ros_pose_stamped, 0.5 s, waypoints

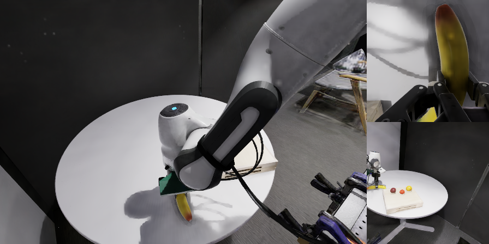R 537 337 24, 0 0 -100, 46 89 0, 32. Camera 220 526 585, 68 -46 -57, -59 -81 -4
pose: {position: {x: 0.5372, y: 0.3367, z: 0.0240}, orientation: {x: -0.239, y: -0.971, z: -0.002, w: 0.001}}
gripper: {position: 0.0324}

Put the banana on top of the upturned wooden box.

pose: {position: {x: 0.5365, y: 0.3319, z: 0.0868}, orientation: {x: -0.239, y: -0.971, z: 0.001, w: 0.002}}
gripper: {position: 0.0000}
